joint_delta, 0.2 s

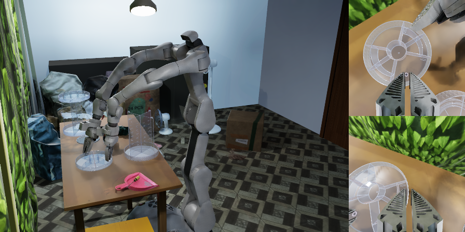R joints 10 -17 -134 -50 124 -25 -6, 545 -140 24, 39 14 -91, 34 -94 0, 16. L joints -11 2 127 -51 -116 44 7, 426 -4 23, 15 -13 -98, -64 -76 0, 15. Base. Camera 770 1783 957, -39 -86 -34, -91 41 0

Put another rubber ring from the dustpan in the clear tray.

R500500500500500500500501 L466535489429478501535502 B500500500
